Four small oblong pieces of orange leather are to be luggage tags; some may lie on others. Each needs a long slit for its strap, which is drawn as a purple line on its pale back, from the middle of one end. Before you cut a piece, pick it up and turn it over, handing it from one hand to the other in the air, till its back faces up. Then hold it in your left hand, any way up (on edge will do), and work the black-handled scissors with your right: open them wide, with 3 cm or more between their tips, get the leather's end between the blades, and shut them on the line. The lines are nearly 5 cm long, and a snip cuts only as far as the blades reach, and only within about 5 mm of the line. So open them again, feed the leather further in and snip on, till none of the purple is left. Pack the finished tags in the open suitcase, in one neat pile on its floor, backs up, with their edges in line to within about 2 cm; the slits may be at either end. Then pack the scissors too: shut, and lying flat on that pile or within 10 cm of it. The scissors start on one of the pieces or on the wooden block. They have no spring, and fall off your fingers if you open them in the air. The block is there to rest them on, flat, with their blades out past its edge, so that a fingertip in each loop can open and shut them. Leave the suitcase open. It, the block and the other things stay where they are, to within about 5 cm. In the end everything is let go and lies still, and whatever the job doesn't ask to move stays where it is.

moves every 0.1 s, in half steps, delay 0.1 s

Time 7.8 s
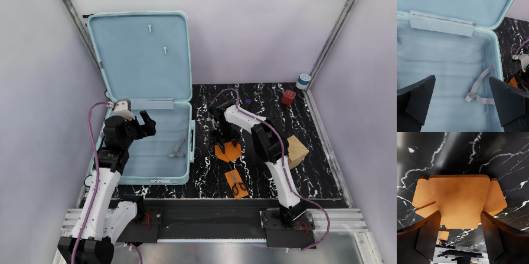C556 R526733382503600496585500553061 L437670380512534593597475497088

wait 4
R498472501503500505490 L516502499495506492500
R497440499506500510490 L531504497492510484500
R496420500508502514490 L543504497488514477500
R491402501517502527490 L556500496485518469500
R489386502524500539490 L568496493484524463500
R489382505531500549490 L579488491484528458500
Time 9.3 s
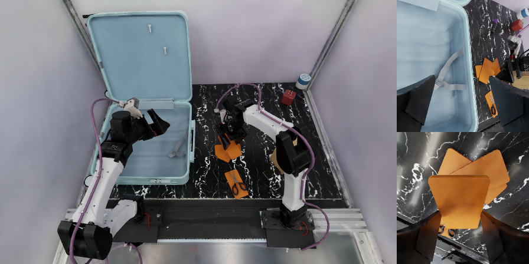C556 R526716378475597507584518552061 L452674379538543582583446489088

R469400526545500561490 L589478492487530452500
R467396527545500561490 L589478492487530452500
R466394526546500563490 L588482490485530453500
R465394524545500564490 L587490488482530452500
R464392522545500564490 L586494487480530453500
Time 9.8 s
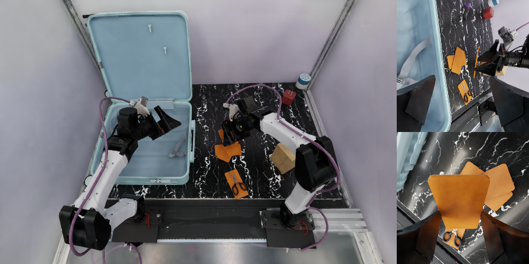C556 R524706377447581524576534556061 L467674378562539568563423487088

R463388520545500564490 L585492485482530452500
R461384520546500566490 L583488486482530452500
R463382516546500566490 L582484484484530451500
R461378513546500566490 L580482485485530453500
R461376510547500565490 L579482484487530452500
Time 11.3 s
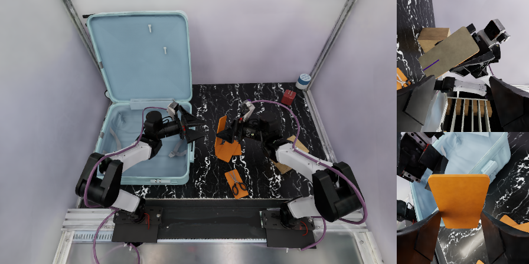C556 R513684376414519547549555568061 L498675376593506535506400501088

R488418491529498524490 L519494486499512487500
R491426494527498521490 L515494486501508490500
R494432494525500517490 L509494488501506494500
R497440495521500515490 L505496490502506496500
R497446492519500512490 L505500490
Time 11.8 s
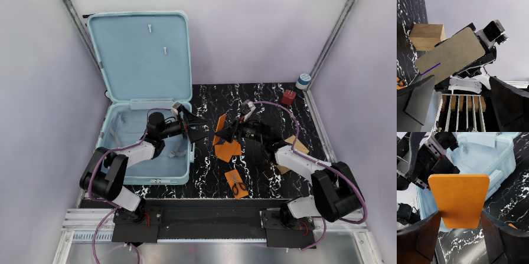C556 R512680376412510547545555571061 L500674375595502532501400503088

R499448494519500512490 L505500490
R499450494518500510490 L504502491
R499460498514500508490 L502504492
R498478501509500504490 L501504497
R499492503
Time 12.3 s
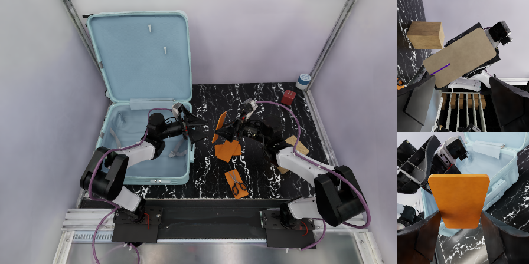C556 R512674375412503547542552575061 L501674374595500530500400501088

hold
hold
hold
R499504503
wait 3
R499502503533500482490 L504502502
R499502503568500462490 L509504504
R501502502601500447490 L508504505
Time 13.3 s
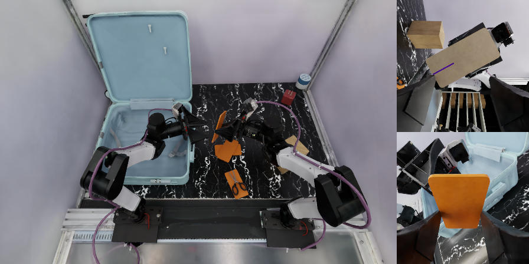C556 R512673375412502547542549576061 L501674374595500530500400502088

R504500502621502437490 L505500504
R510500505628504433490 L501494506
R512510509630506429490 L501490506
R514516510629508427490 L501490506
R515518512631510426490 L500492504
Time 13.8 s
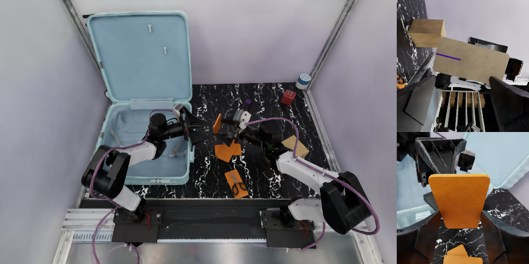C556 R510672373410499544542471586061 L502676374596502529501400503088

R516514511632510428490 L500492504
R516506511634508428490 L500492504
R516496511638508431490 L500492504
R512488509641506431490 L500494504
R507490507605504449490 L500494504
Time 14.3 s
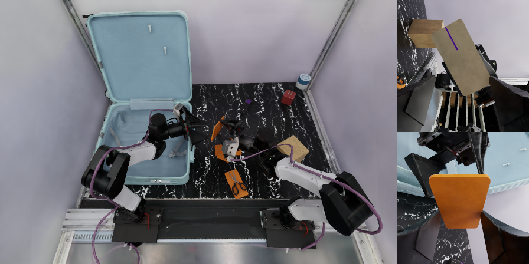C556 R510675374411503545516409538061 L502676374596501529500400503088

R501496509567504468490 L501494502
R500502507534504483490 L501494502
R501506506518504491490
R503508505508504495490
R505512504504504495490
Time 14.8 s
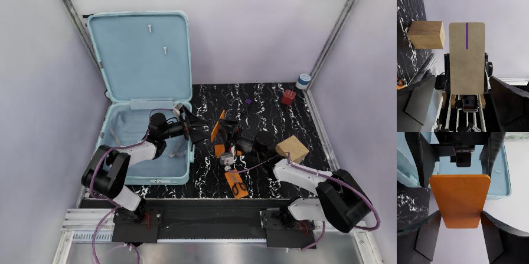C556 R510673374411501546500400503061 L502675374596501530500400502088

R505514504
R505514504
R505514504
R504514502
R501510502
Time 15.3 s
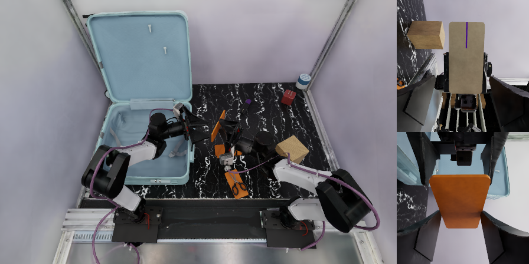C556 R510673375412501547499400501061 L502675374596501530500400502088

hold
hold
R500496500
R500496500
hold
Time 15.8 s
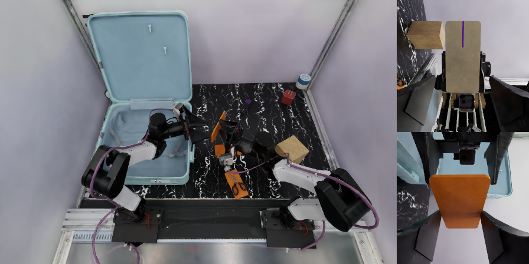C556 R511675375412503548498400502061 L502675374596501530500400502088

hold
L508500495
L517500489
L521500489
L520500490
L516500495
L514500496
L514500496
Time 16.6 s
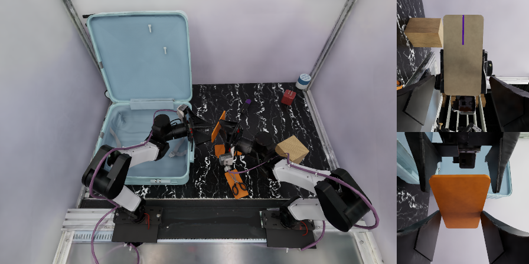C556 R511675375412503548498400502061 L506675372596501528500400502088

L510500496
L504502500
hold
hold
hold
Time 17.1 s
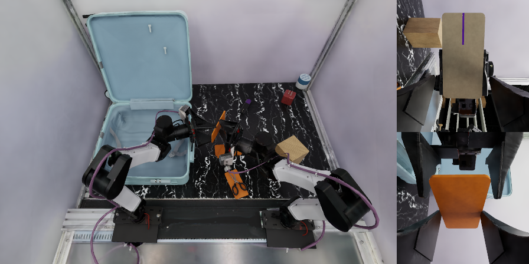C556 R511675375412503548498400502061 L508675371596501529500400502088

L498502501498498501460
L500502500498498501460
L500502500498498501460
L500502500498500501460
L500502500498500501460
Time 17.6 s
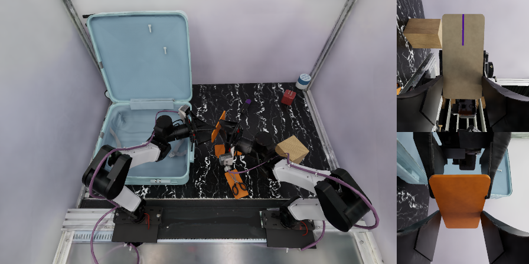C556 R511675375412503548498400502061 L508675371596501529500400502062

L500502500498500501460
hold
hold
hold
hold
R500498500501500502526
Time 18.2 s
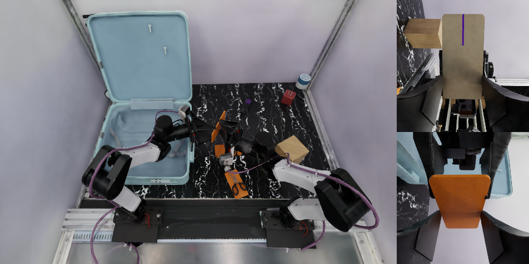C556 R511675375412503548498400502061 L508675371596501530500400502062

R500498500501500502526
R500498500500500500525
hold
L499494498
L500494500
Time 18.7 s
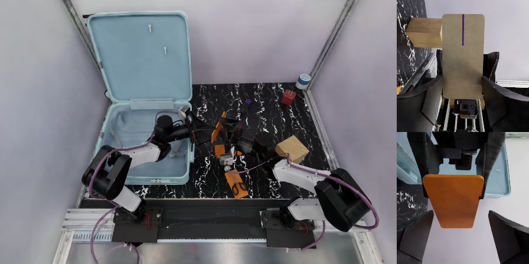C556 R511674375412501548499400501086 L508676371595503530502400504062

L500494500
R524504482496502500500 L500494500
R550504467491504501500 L500494500
R572506453489506502500 L500494500
R566522447474516504500 L500496500
R546542448458522505500
R525562454442528505500 L492500503511504507490
